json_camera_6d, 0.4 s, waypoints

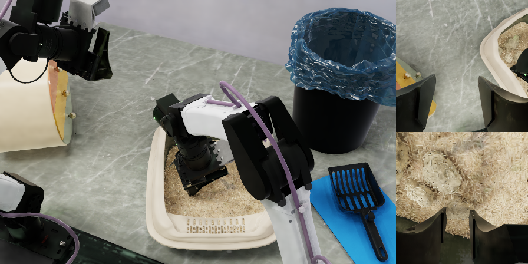R -13 120 1098, 21 54 81, 32 75 -58, 33. L -207 -136 996, 50 -6 87, 80 42 -43, 60. Camera 903, -2 -69 -73
{"right": {"position": [-0.013, 0.120, 1.098], "rotation": [0.924, -0.382, 0.011, 0.317, 0.750, -0.581], "gripper": 0.033}, "left": {"position": [-0.207, -0.136, 0.996], "rotation": [0.338, -0.905, -0.259, 0.799, 0.422, -0.428], "gripper": 0.060}}

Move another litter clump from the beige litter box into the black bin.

{"right": {"position": [-0.012, 0.104, 1.080], "rotation": [0.923, -0.386, 0.009, 0.319, 0.749, -0.581], "gripper": 0.000}, "left": {"position": [-0.207, -0.136, 0.996], "rotation": [0.339, -0.904, -0.259, 0.800, 0.422, -0.427], "gripper": 0.060}}
